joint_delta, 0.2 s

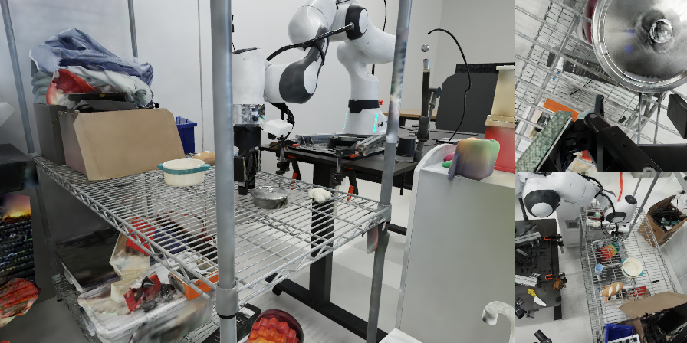R joints 13 65 -2 -66 4 133 67, 747 161 29, 3 4 -100, 84 54 4, 57. Camera 1252 810 293, -62 -74 -25, -77 64 0

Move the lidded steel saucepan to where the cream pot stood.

R499517501521501513499501
